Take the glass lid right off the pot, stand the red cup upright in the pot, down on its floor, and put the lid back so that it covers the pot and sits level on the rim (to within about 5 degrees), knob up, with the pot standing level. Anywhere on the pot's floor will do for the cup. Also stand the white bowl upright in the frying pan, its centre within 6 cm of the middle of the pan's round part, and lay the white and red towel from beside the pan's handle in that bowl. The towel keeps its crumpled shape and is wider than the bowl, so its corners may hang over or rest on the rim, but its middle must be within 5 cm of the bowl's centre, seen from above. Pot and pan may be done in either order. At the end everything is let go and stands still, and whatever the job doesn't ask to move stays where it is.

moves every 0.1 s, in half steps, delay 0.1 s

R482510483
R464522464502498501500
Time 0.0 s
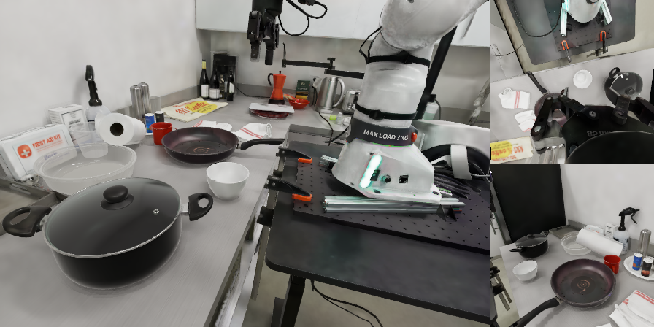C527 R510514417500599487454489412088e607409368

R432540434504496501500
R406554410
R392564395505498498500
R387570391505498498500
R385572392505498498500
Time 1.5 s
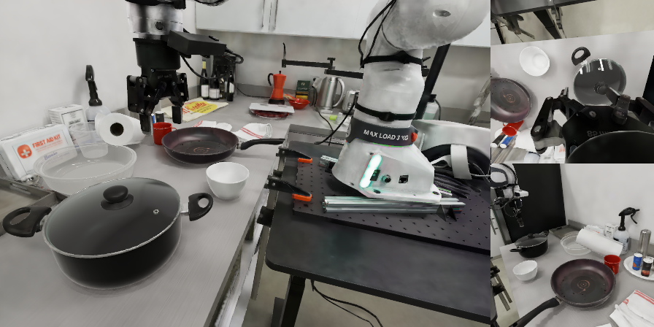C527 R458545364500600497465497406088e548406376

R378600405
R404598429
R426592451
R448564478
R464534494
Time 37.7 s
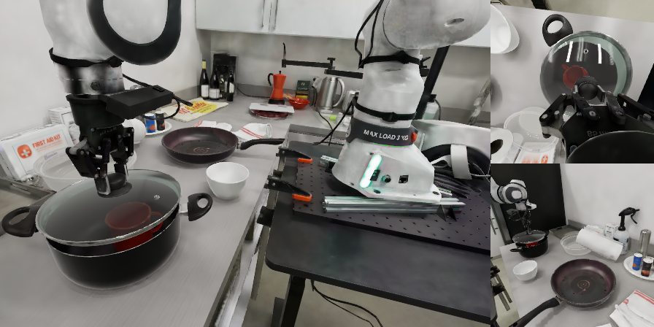C527 R439565347502600497480497402046e521420373

R494480513508504503490
R499482510506504502490
R504486508
R507488505
R509490503
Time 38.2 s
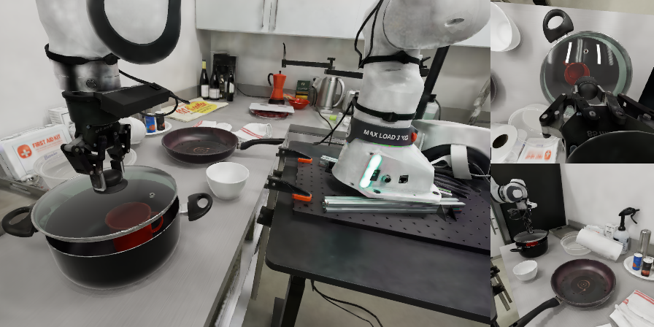C527 R437564348500600499478499402046e521420373

R510494501
R510496501
R508500501
R508502503
R504502501
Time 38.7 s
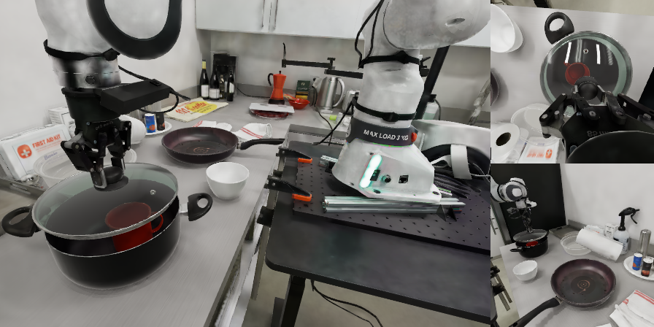C527 R438562348500600500478500402046e522420373

hold
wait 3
R496516499500500494490
R494532500502500488490
R490540499503500484490
R482544496502500482490
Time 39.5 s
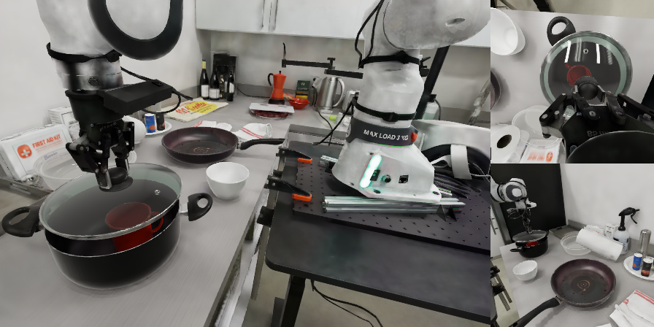C527 R440563349503600501478501402046e522420373

R477542494501500485490
R477538494501500490490
R479532493
R483528494
R483522494499498497490
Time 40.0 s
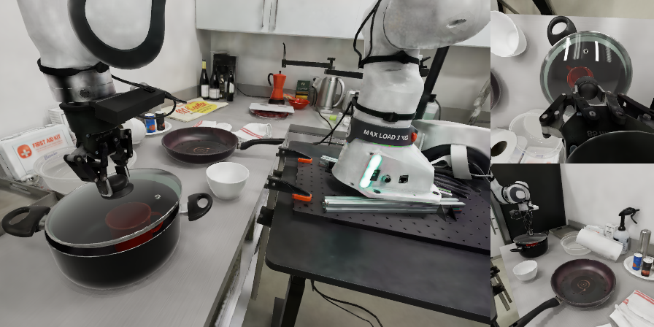C527 R439568349509600502478504403046e517423372

R481520493
R481520493497500501490
R479522493499500504490
R481524493498500506490
R481526493497500508490
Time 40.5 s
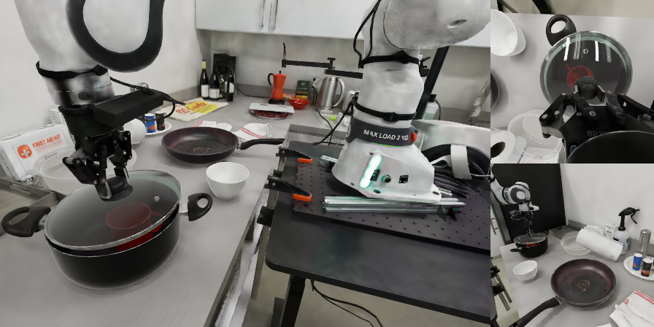C527 R439568349509600502478504402046e517424372

R485528495497500509490
R489528496496500511490
R494528498497500509490
R497526497497500509490
R499522497497500509490
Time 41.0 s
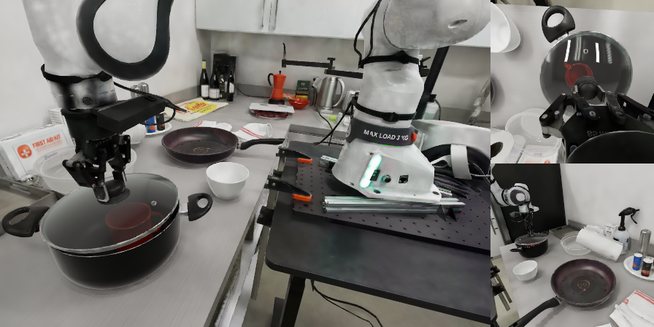C527 R437570349505600501478502402046e516425372

R499520497497500509490
R498518499497500508490
R496514499
R494512498
R494510498
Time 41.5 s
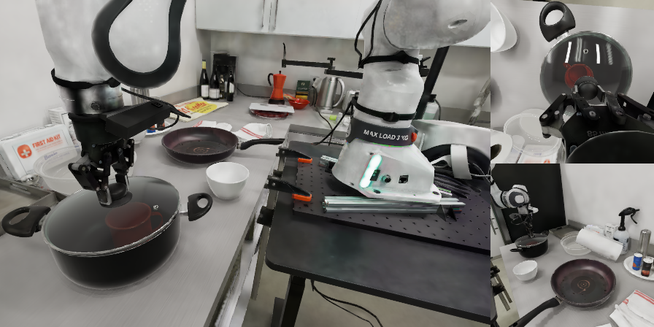C527 R438572349502600500479500402046e516425372

R494510498
R496510499
R496508499
R496508499
R496506499
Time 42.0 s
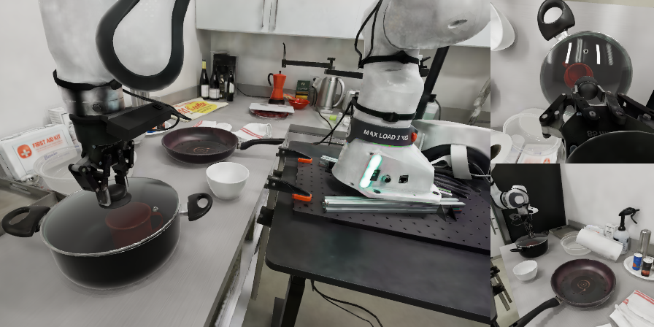C527 R438573349500600499478499402046e516425372

R498504499
hold
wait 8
R498502499500500500540
R497500501500500500540
R497500501500500500540
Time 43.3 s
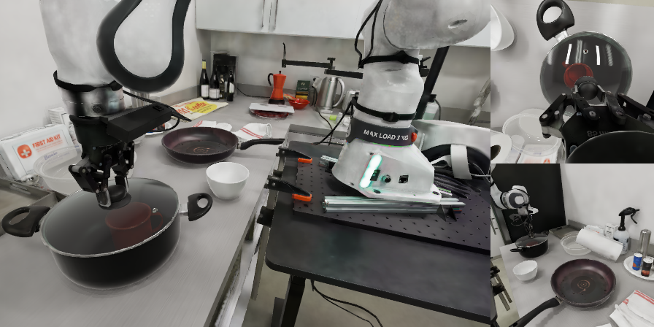C527 R437573348500600499478499402049e516425372

R500500500501500498535
R505472504501500498526
R510444508501500498517
R538424538499502497500
R568408568496504499493
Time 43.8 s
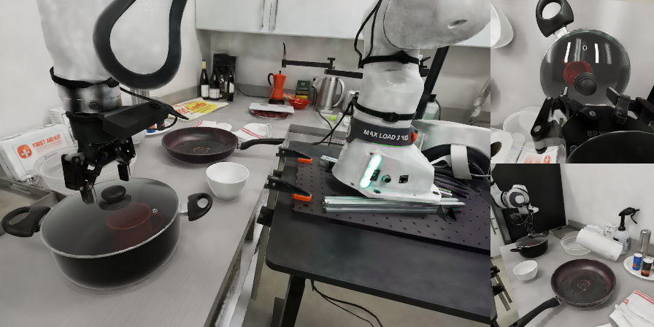C527 R435571349498600499478499403088e517424373

R603432599492506497484
R629462617491506497486
R642488623490506499485
R640506620489506502492
R638510615488506504485
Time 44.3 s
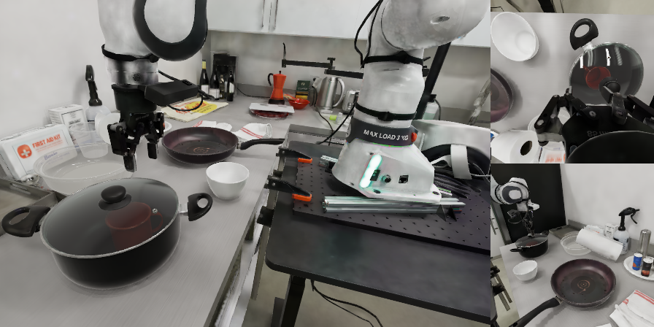C527 R448564369499600496472496404066e528415381

R634510614488506504492
R630508615490506505486
R628508614492506506492
R625508615492506506491
R623510615492506506500
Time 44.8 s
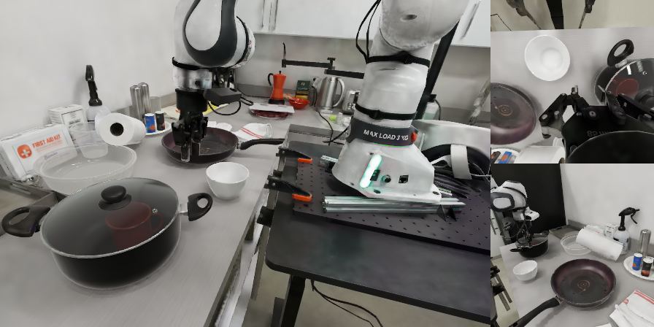C527 R469569393496599488466488407047e535412391

R621510614492506506500
R619512615492508506500
R613526609492506504500
R606540602492506504500
R579556565495504502500
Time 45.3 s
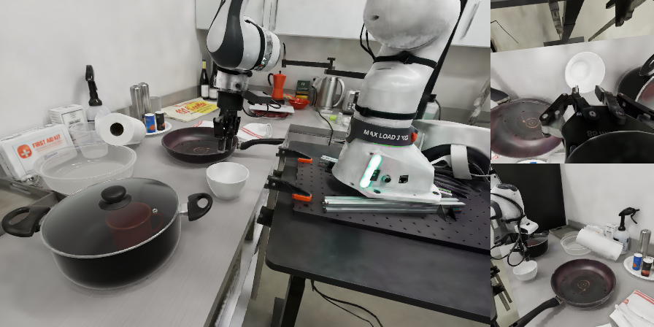C527 R489574417493598483460482410044e542412402

R551568535
R523554506
R505534493
R498516493
R499502496
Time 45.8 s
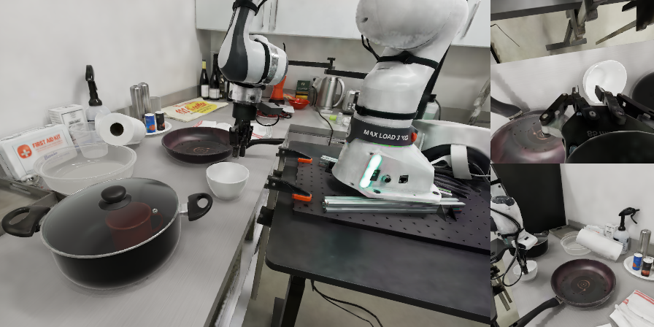C527 R498583424493598481459480411044e541418413

R501498498
R503496497
R505496498
R505496498
R507498498
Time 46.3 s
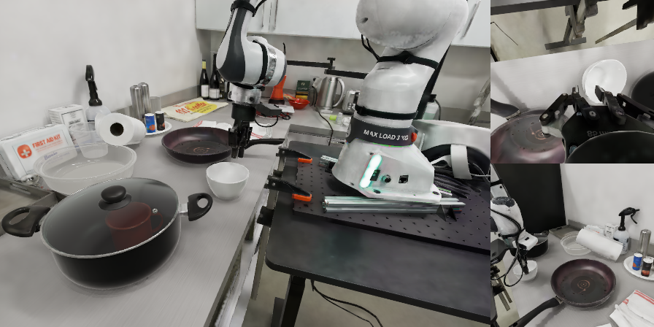C527 R497583424492598481459479411044e540418414

R506498500
R507498498
R505498498
R505498498
R503496499
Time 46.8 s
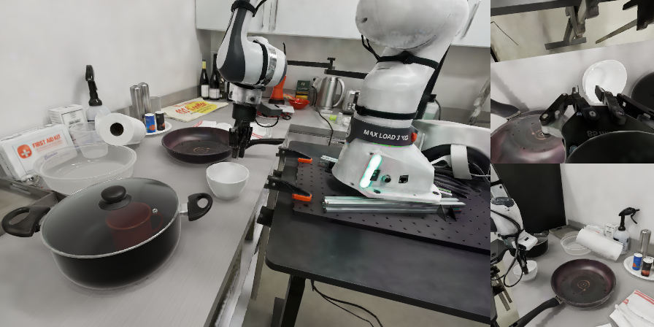C527 R497583424492598481460479411044e541418414

hold
hold
hold
hold
hold
hold
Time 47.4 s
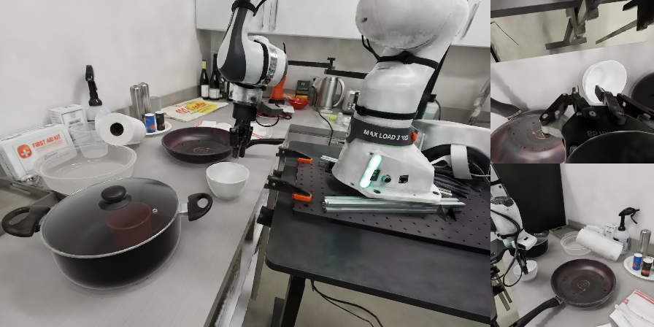C527 R498583424492598482460480411044e541418414

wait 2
R497520497
R493538495
R492550493
R489560494
R487562495499500502493
R484560499499500502493
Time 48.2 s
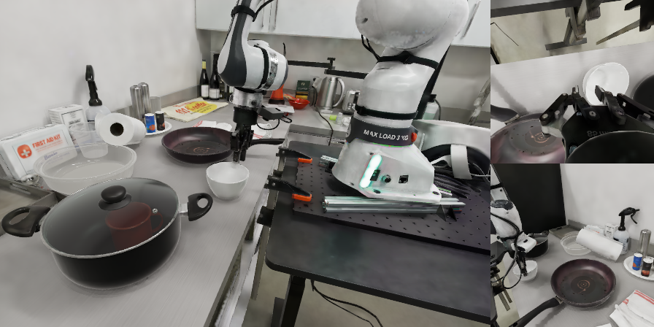C527 R498586423492598482459480411043e539420416

R483548500499498502460
R484536503499498502464
R485526506499498502466
R487520508499498502476
R489518509499498502485
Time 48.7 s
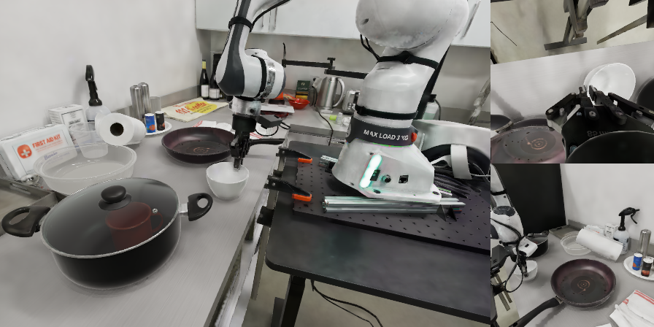C527 R498591422492598481459480411011e536425420

R489518507499498502493
R494508506499500502494
R494496506500500500494
R493472508500500500494
R492446510
R481410536
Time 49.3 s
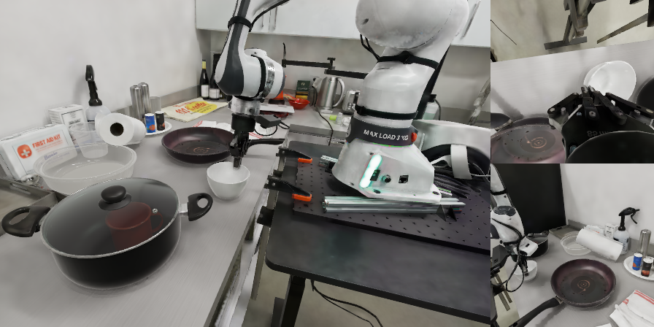C527 R497591422492598482460480411006e537424419

R473376560
R461378601500514500494
R450390627501526498494
R445424642499532497494
R440456649497532497494
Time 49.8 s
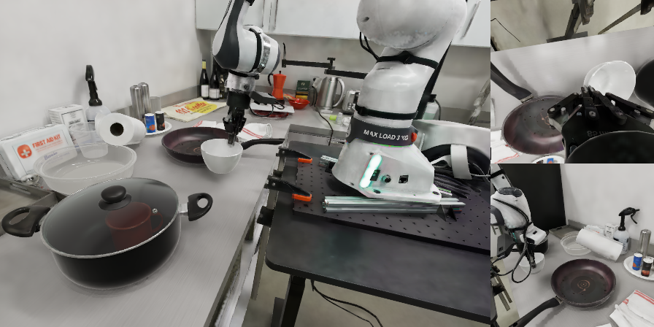C527 R490575438489598483455480413006e543416412

R435484651495532496494
R432500654496532494494
R427514657496532494494
R424518658496532494494
R424526658496532494494
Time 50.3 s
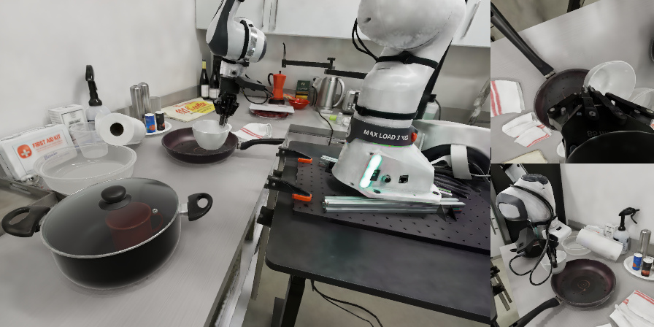C527 R480571467485598486440479423006e541421418

R424530658496532494494
R437542628496524494494
R449550599496514494494
R467540558496508494494
R479524531496504494494
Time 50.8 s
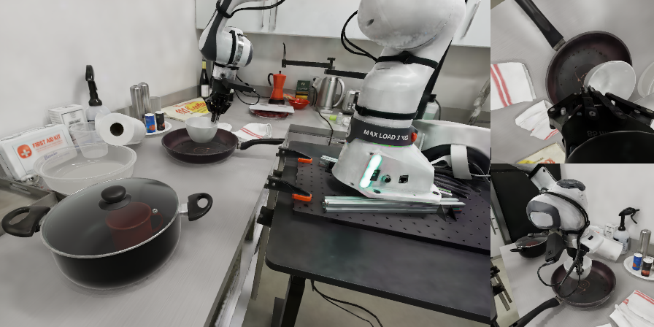C527 R470577490483598487430479432006e534434429

R486506516498504495494
R492492510498504495494
R494486506498504495494
R497484503498504495494
R497488503498502495494
